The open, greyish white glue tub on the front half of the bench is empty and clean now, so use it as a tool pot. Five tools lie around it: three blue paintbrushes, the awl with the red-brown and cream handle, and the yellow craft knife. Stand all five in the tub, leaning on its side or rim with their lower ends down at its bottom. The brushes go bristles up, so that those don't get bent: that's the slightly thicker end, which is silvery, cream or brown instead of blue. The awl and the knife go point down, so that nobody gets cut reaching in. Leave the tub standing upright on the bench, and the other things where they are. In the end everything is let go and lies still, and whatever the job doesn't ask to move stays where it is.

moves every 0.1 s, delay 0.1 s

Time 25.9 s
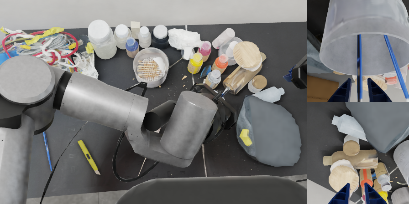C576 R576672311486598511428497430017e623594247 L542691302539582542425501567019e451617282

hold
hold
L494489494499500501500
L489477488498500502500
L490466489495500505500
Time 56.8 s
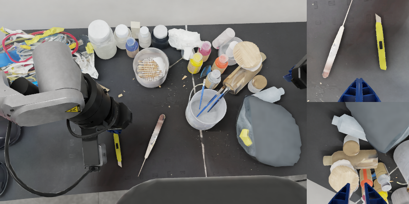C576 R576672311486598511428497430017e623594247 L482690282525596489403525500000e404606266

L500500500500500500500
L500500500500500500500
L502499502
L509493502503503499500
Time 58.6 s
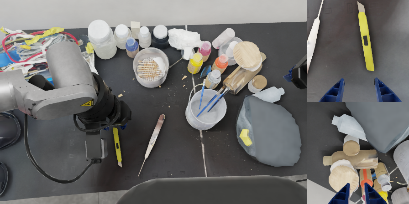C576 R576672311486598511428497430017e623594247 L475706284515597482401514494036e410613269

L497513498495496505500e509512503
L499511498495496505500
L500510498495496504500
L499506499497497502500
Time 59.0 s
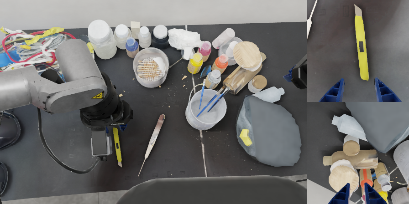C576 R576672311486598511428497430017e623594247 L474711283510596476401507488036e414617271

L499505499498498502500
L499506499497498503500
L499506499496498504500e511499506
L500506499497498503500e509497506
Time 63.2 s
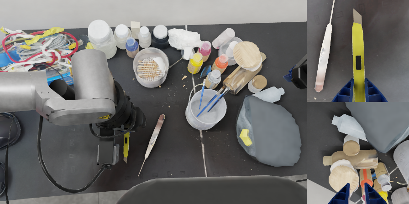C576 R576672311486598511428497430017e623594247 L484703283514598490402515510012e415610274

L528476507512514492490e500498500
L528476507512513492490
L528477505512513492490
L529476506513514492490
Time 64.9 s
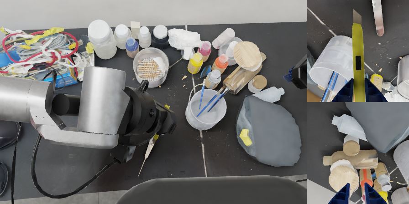C576 R576672311486598511428497430017e623594247 L507684290538591516419524554012e416606275

L528477505512513491490
L528477504513514492490
L529478504513514492490
L531479504512514491490
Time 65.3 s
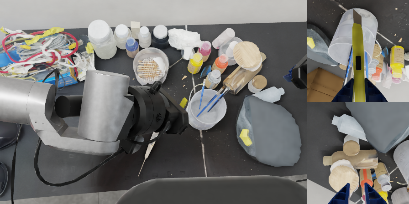C576 R576672311486598511428497430017e623594247 L519674293552582524436520574012e418606276

L532483505512513491490
L533487507512512492490
L534493506511513492490
L535497506511513492490e513520502
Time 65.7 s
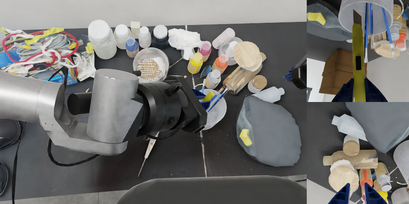C576 R576672311486598511428497430017e623594247 L532668295565571527451512586012e421608277

L533504506511512492490e513524501
L534506505511512492490
L519522503508508495490
L506534500503504498490
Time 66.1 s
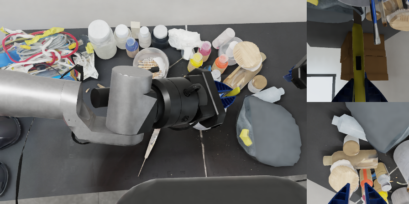C576 R576672311486598511428497430017e623594247 L545668299577559525468501595012e426615278

L495542497
L493539497
L494525497
L495522497
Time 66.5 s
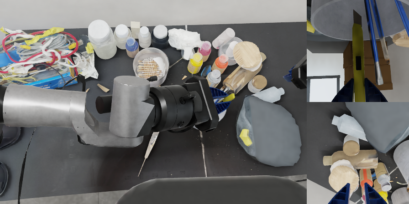C576 R576672311486598511428497430017e623594247 L544684298577559525470500595012e426625274

L495523498
L493528497
L494524497
L496520497
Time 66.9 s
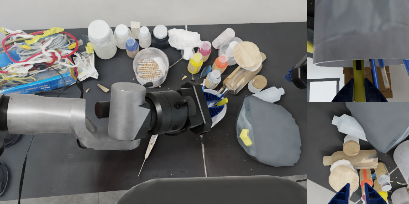C576 R576672311486598511428497430017e623594247 L543692298578558525470499595012e426630272

L496518497
L498510497500500500514
L499504498500500500514
L500501499500501500511
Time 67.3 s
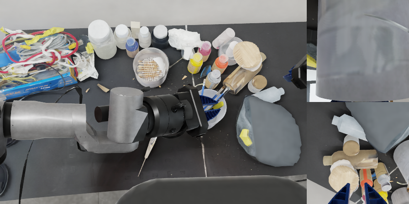C576 R576672311486598511428497430017e623594247 L542696297578558525470499595018e425633270

hold
Le499503497
Le498504497
hold
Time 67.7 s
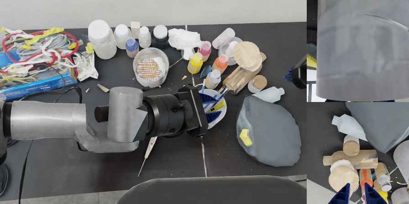C576 R576672311486598511428497430017e623594247 L542696297578558524471499596024e424632270

L489489497499500501500
L479477494499500503500
L477464494498500508500
L480456495497501512500
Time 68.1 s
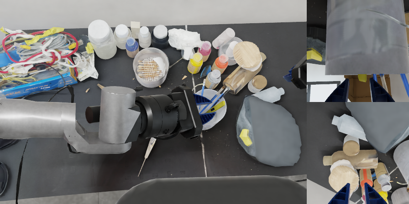C576 R576672311486598511428497430017e623594247 L535689295574563523469502595024e421623272

L484450496498502514500
L486450497499501515500
L494468498500501508500
L500486500
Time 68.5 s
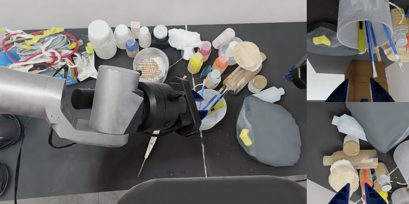C576 R576672311486598511428497430017e623594247 L530671294562576520469499595024e422604278

L499500498
L500500498
L500500498
L500500498
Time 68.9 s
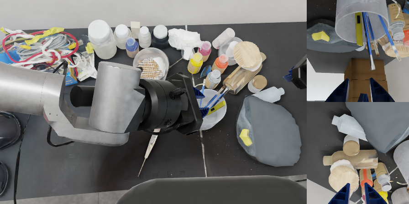C576 R576672311486598511428497430017e623594247 L530672294562576520470500595024e422601278

hold
hold
hold
L489511496497497504514
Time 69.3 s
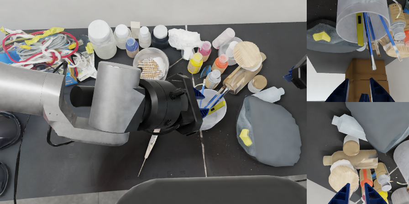C576 R576672311486598511428497430017e623594247 L530672293562576520470500595024e422602278

L479521492494493508514
L478523492493493508508
L478522492493493507500
L475525492493491508500
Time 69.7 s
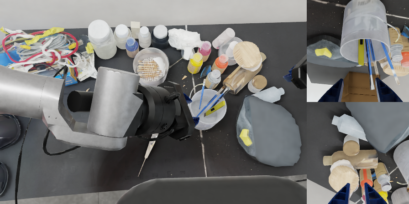C576 R576672311486598511428497430017e623594247 L522679291553583518461505592038e421603278

L477523492494493508500
L479523491493493508500
L477526491492491509500
L480524492493493508500
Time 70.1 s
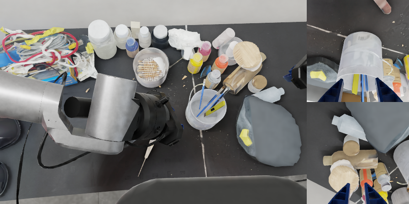C576 R576672311486598511428497430017e623594247 L512689287541590515449509586038e421605278

L481525493493492509500
L480528493491489511500e508516501
L483528492490488512500e513517502
L488524494490488511500
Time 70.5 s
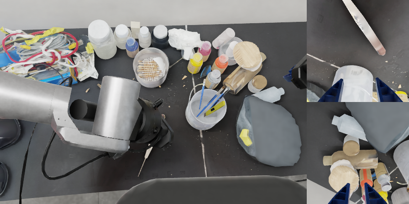C576 R576672311486598511428497430017e623594247 L505700283526596507436512576038e425610278

L492519496490489511500
L492518497490489512500
L495514498491489512500
L496511499491488512500
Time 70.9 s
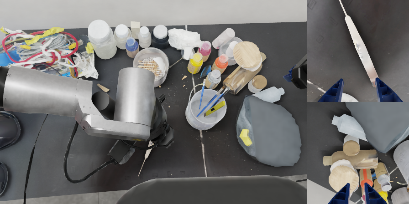C576 R576672311486598511428497430017e623594247 L501707281510599495423511562038e433614280

L498510500491488511500
L499509500491489511500
L500505501495494507500
L501503501495494506500
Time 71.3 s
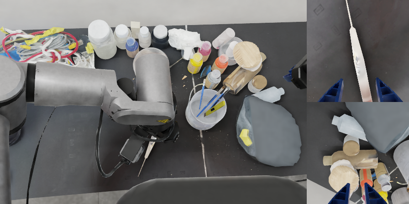C576 R576672311486598511428497430017e623594247 L501711280498599484414507550038e442616281

L499504500494493507500
L500505501494493507500e522497501
L500505500496494506500e520495502
L499505503498496505500
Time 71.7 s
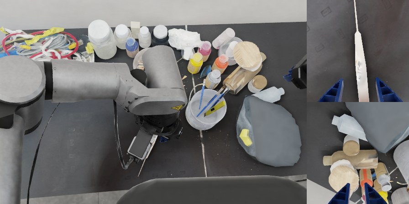C576 R576672311486598511428497430017e623594247 L501712280493597475409504541038e448617282

L499505501497496505500
L499504500497497504500
L499503499
Le503494501
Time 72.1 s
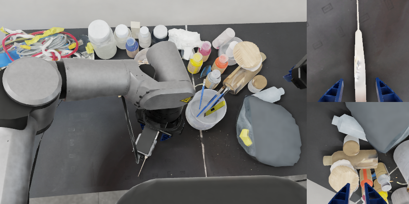C576 R576672311486598511428497430017e623594247 L501714280489595471407500537038e453618282

Le503493502
L499499503
hold
hold
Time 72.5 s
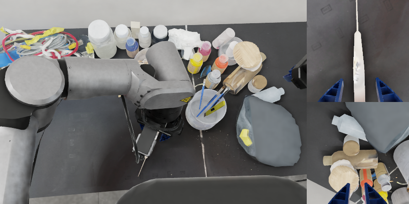C576 R576672311486598511428497430017e623594247 L500714280489595471407500537038e453617282

hold
hold
hold
hold
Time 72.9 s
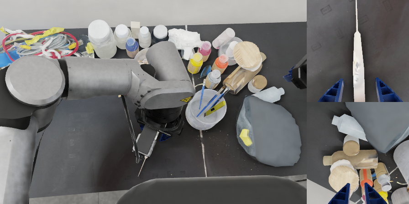C576 R576672311486598511428497430017e623594247 L500714280488595471407500537038e454616282

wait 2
L501502500501500500492
L501505500501500500492
L501506499500500500495
L500505499
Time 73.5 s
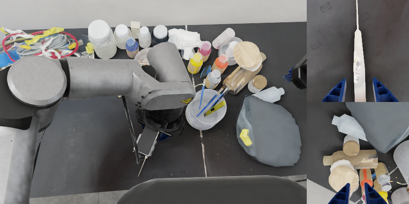C576 R576672311486598511428497430017e623594247 L501715281488595472407500537031e454617282

L499505499
L499506499e503498500
L500507499e503498500
L499504501
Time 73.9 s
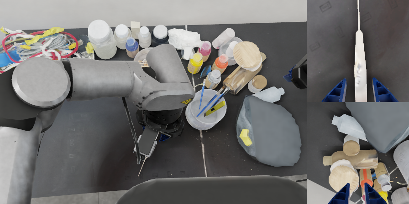C576 R576672311486598511428497430017e623594247 L501717280489595471407500537030e455617282

L500504501
L500505500
L500507499
L499506498
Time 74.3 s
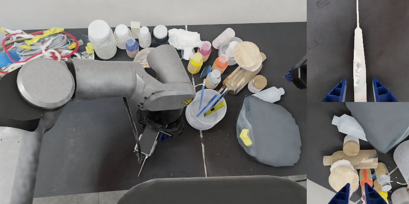C576 R576672311486598511428497430017e623594247 L501719281489595471407500537030e456618281

L499504498
L499504499
L499504499
L499505499
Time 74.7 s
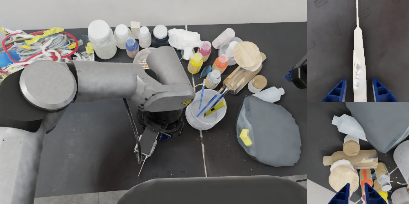C576 R576672311486598511428497430017e623594247 L501720281488595471407500537030e457619281

L500505499
L500504499
L500500500
hold
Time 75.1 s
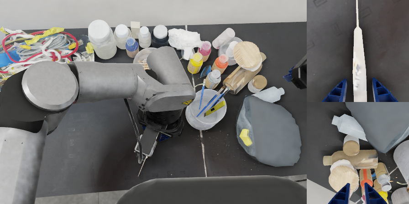C576 R576672311486598511428497430017e623594247 L501721281488595471407500537029e457619281

L500499500
hold
L500500499500500500471
L500501500500500500471
L501488500503504497484
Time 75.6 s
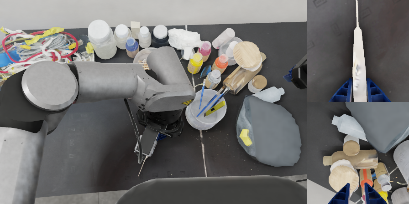C576 R576672311486598511428497430017e623594247 L501721281488595471407500537014e455617281

L502474500505507494487
L506467502508510491487
L509468503510512489487
L513470502510514488490
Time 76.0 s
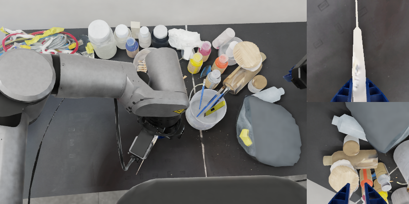C576 R576672311486598511428497430017e623594247 L503710281496598483413505549014e449609283

L514471502510513488490
L515471502510513488490e481485500
L516471502510513488490e481488499
L517472501510513488490
